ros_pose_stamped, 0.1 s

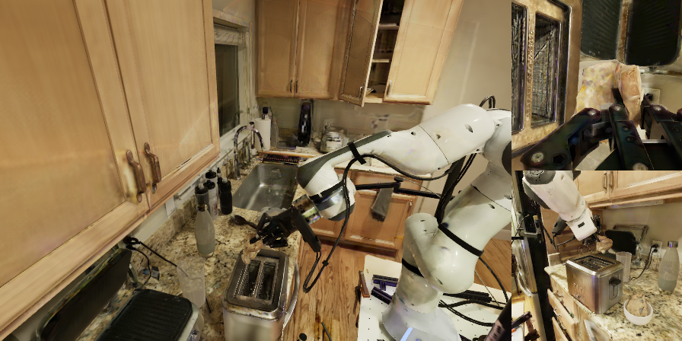R 483 137 309, 68 49 -54, 53 18 83, 17. Camera 225 684 848, 38 -82 -43, -91 -42 0
pose: {position: {x: 0.4829, y: 0.1367, z: 0.3087}, orientation: {x: 0.463, y: 0.747, z: 0.442, w: 0.181}}
gripper: {position: 0.0173}

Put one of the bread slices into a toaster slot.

pose: {position: {x: 0.4741, y: 0.1628, z: 0.2908}, orientation: {x: 0.489, y: 0.730, z: 0.433, w: 0.200}}
gripper: {position: 0.0179}
